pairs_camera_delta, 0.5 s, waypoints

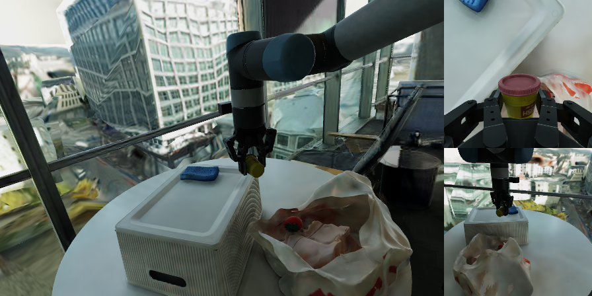R 77 44 594, 11 93 35, 92 -23 32, 41. Camera 491, -11 -93 -34

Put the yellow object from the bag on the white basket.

position x=-55 y=-19 z=+96 rotation rx=-5.3 ry=-40.3 rz=-15.3 grip=-40
